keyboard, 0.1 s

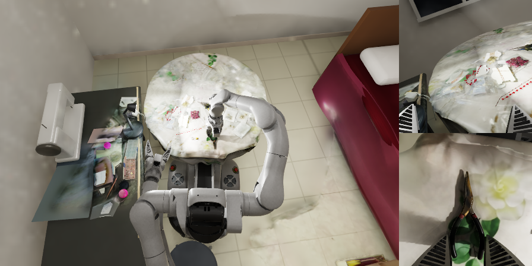R 87 1282 653, 0 100 0, -100 0 -8, 44. L -226 1178 535, 2 35 94, 94 31 -14, 119. Camera 1300, 0 89 46, 100 0 0

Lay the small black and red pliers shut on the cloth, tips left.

R> x5
